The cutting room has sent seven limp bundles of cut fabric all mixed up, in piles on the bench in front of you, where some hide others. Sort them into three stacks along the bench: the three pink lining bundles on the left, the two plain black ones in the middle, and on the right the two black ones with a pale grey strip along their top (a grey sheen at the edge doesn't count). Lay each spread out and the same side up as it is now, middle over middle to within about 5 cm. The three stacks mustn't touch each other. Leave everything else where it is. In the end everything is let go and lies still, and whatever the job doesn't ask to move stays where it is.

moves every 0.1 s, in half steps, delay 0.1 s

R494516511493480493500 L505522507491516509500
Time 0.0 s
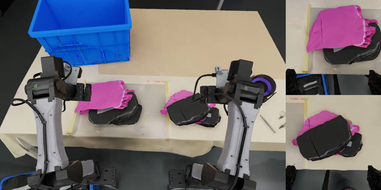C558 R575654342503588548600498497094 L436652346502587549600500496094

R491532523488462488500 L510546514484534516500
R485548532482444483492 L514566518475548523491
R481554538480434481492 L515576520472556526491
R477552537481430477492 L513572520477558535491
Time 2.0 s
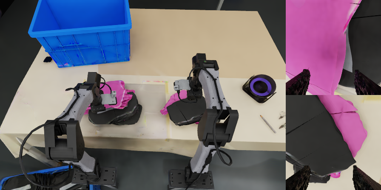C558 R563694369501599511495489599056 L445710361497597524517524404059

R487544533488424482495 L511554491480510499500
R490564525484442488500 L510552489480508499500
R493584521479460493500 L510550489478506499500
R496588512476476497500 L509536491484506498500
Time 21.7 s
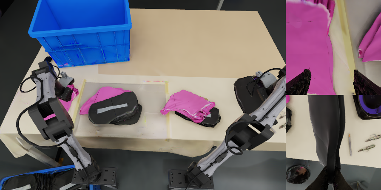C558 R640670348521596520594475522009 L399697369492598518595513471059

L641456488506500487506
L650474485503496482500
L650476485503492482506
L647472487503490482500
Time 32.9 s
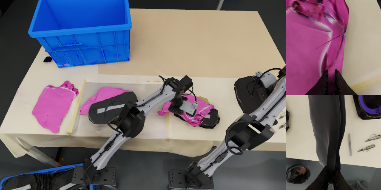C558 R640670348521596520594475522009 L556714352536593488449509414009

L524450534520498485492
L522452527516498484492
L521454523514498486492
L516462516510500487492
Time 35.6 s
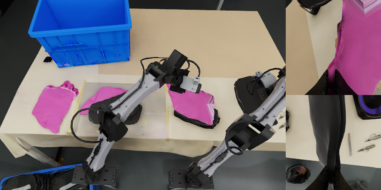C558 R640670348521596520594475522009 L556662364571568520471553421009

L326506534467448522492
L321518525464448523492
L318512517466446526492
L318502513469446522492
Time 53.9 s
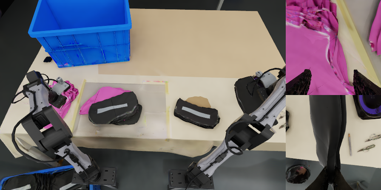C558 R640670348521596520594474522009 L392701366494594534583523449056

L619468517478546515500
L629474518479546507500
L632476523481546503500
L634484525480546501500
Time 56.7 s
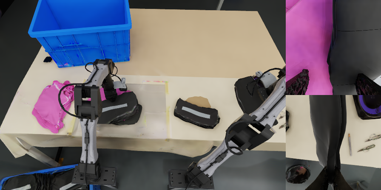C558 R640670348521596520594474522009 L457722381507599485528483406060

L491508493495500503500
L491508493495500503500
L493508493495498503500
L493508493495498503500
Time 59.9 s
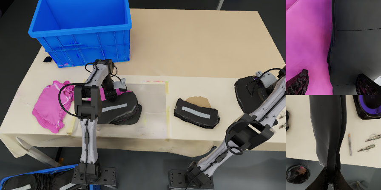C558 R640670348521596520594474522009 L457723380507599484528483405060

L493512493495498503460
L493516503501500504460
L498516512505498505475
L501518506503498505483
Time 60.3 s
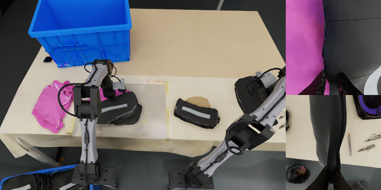C558 R640670348521596520594474522009 L455722379507598482527481406014

L504518501499498504492
L504518501499498504492
L504518501499498504492
L505484497511498508492
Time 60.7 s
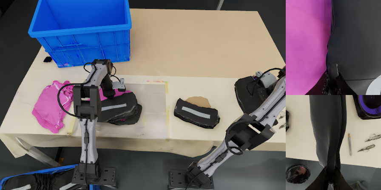C558 R640670348521596520594474522009 L455722379507598483528481406009

L507450495523498511492
L511400481528498514492
L510354471532496515492
L527318455531498508492
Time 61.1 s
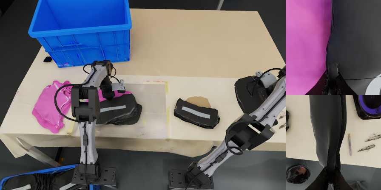C558 R640670348521596520594474522009 L453719376501599486529486405009

L539294439530498502492
L550304406523498497492
L553328380517496496492
L551334380527496492492
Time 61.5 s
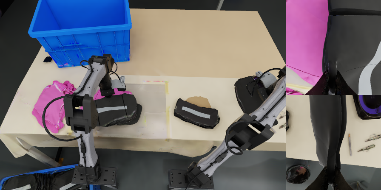C558 R640670348521596520594474522009 L458696365498600494527495404009

L548332388538494487492
L555336427547484482492
L564346459547472478492
L588390490538456475492
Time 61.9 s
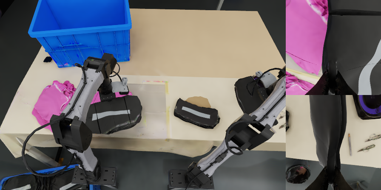C558 R640670348521596520594474522009 L463678352500600505529505404009

L605422513533444468492
L617442519525432467492
L625450530519426464492
L632452541517422464492
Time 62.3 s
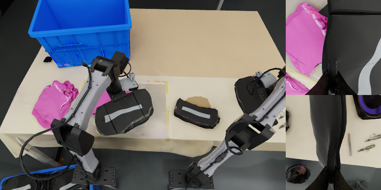C558 R640670348521596520594474522009 L479673352503599512553508415009

L630452537515422464492
L619448529517428462492
L606444521520434460492
L587442514519446462492
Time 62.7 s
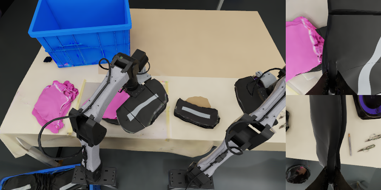C558 R640670348521596520594474522009 L493674357506599513575504434009

L576438519521456465492
L560438519521470469492
L546440515520480471492
L539440512522488475492
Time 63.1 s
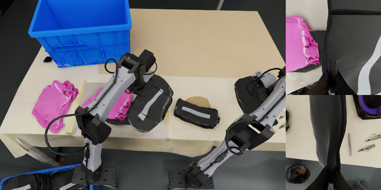C558 R640670348521596520594474522009 L499674358507599515587501451009

L537440509522494475492
L537440509522496475492
L537440509521498477492
L533440509521500477492
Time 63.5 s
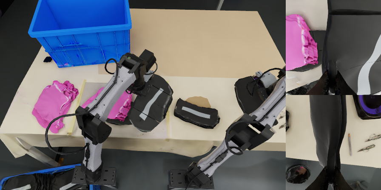C558 R640670348521596520594474522009 L500674358508598516588500453009

L527446508521500481492
L516458504514500484492
L508470501510500489492
L504486501505500495492
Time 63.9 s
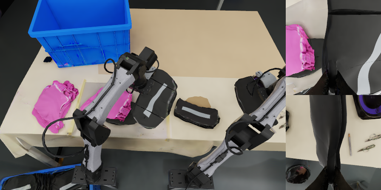C558 R640670348521596520594474522009 L503668359515596523588497453009

hold
L502504502
L500504500
L500504500
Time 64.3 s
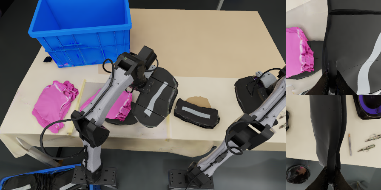C558 R640670348521596520594474522009 L504667359517595525588496453009

L500504500
L500504498
L500504500
L500504500
L500504500
L500504500
L500504500
hold
L500504500
L498504500
hold
hold
L498504500
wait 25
L519508497497492492492
L535514493494484485492
L562522487483472477492
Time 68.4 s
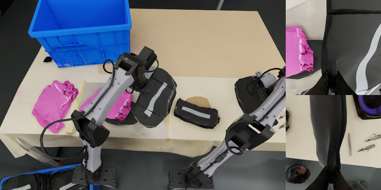C558 R640670348521596520594474522009 L504669359516596523590496456009

L588520480476462472492
L606528479468452471492
L616540480461444472492
L618544476461436476492
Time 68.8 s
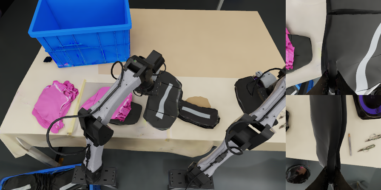C558 R640670348521596520594474522009 L515673356522596517594483472009

L617540472463432479492
L619536472471428478492
L617538472477426477492
L618538476485422478492
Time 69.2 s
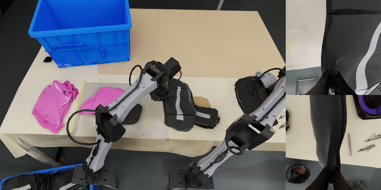C558 R640670348521596520594474522009 L534681351527596509596472509009

L622546483489420480492
L621556489495420479492
L618560494503420478492
L611554502514418476492
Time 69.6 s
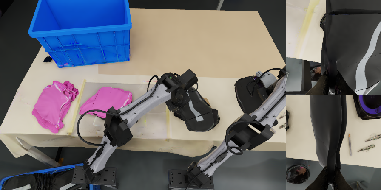C558 R640670348521596520594474522009 L551688344531594514585466541009

L608550509520418475492
L589560517517430482492
L570570520512442490492
L541580524504460499492
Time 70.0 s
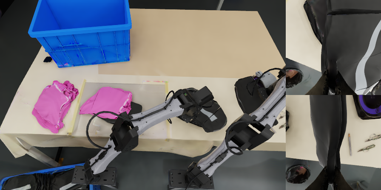C558 R640670348521596520594474522009 L565697341531591528566458563009

L527576524499472504492
L519564521499484504492
L516560516497490506492
L508560513497494508492
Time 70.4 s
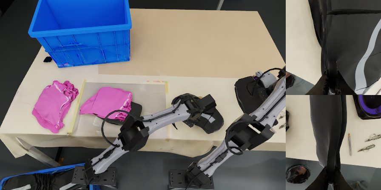C558 R640670348521596520594474522009 L567710342524593527561464570009

L507560511495494507492
L505544509497496506492
L505526505
L503516505500496502540
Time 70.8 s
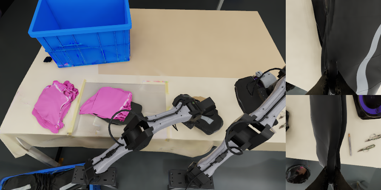C558 R640670348521596520594474522009 L568716342522594526562467571009

L503516505500498502540
L503516505500498502530
L501516504
L500516502
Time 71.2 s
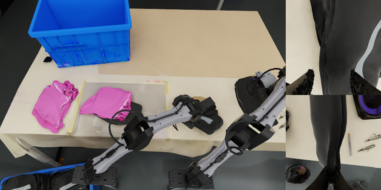C558 R640670348521596520594474522009 L568716343522594526561466571049

L498514502
L498508502
hold
hold
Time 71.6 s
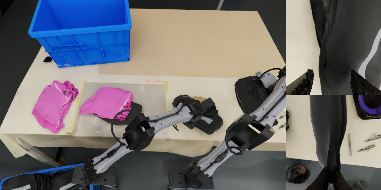C558 R640670348521596520594474522009 L569718343522594526561467572050

L496500499
L496500499
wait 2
L491472493506514503500
L484442486510530503500
L482410483512548500505
L482374485515560492505
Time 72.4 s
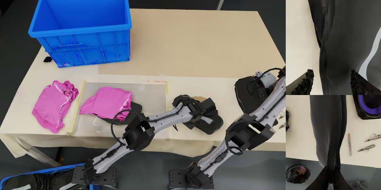C558 R640670348521596520594474522009 L567718342521595525568468566052

L479356489514568486500
L469362492512574484500
L436406499514574498500
L411444504519574509500
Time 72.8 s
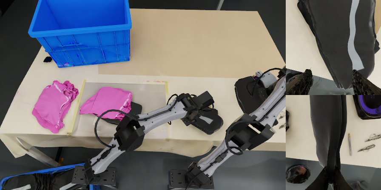C558 R640670348521596520594474522009 L564702341530592523581462545054

L399468502524574516500
L398470504526576516500
L402462508530576514500
L403458513533576513500
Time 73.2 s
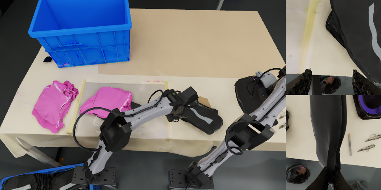C558 R640670348521596520594474522009 L543702342524595519596474511054

L401460512533576513500
L399464514534574515500
L397468518536574517500
L394472519536574519500
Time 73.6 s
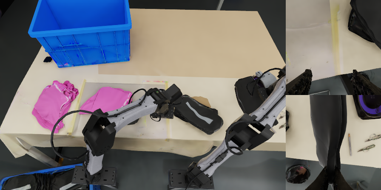C558 R640670348521596520594474522009 L526700343521595521596484478054

L394472519537574521495
L394474519537574521495
L394476519537574523500
L396476520537572525500
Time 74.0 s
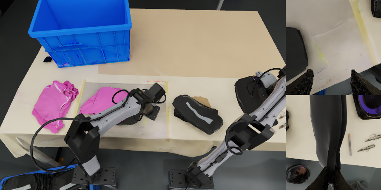C558 R640670348521596520594474522009 L507700345516595527585500448050

L396478520535572527500
L396480520534574529500
L397482518532574529500
L397484518532574531500
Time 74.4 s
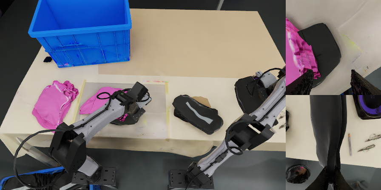C558 R640670348521596520594474522009 L492699347512594532568516428050

L399484516532574533495
L401484516529576534495
L403488517527576536500
L407492515523576536500
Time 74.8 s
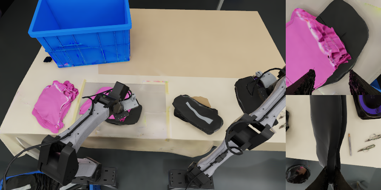C558 R640670348521596520594474522009 L473699349507592538540532414046

L422518511512572532500
L436540509502566527500
L469572504488552516500
L492598501475538509500
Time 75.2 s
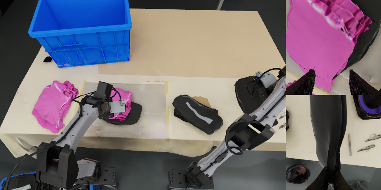C558 R640670348521596520594474522009 L456704351500593537508537407046

L510600497471526502500
L511584495474516498500
L511560495480510495500
L510548497484508496500
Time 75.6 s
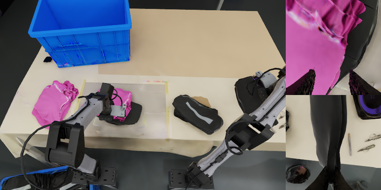C558 R640670348521596520594474522009 L456718351498598521499521402046

L512540502487506494500
L512536504489506494500
L513520508495506493500
L512516504497506492500
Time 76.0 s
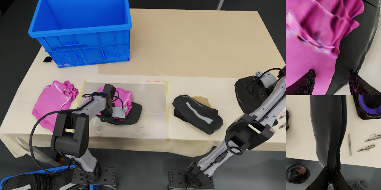C558 R640670348521596520594474522009 L456725350496599512499512401045

L512514502499506492500
L512514502499506492500
L512514502499506492500
L512514502499506492500
L512514502499506492500
L512514502499506492500
L512512502499506492500
L512512502499506492500
L512514502499506492500
L512514502499506492500
L512514502499506492500
L512512502499506492500
L512512502499506492500
L512512502499506492500
L512512502499506492500
L512514502501506492500
L512514502501506492460
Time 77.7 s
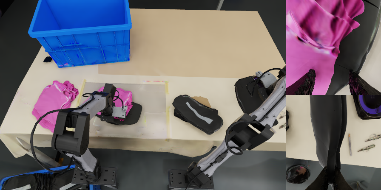C558 R640670348521596520594474522009 L456725350496599511499511401045

L512512502501506492460
L512514490495506491475
L509518479491506493492
L511516479491506493492
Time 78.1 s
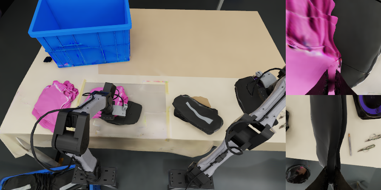C558 R640670348521596520594474522009 L456724354496599515499515401009

L511516479491506491493
L510484483489506492493
L510450485487506492493
L512432490491506493493
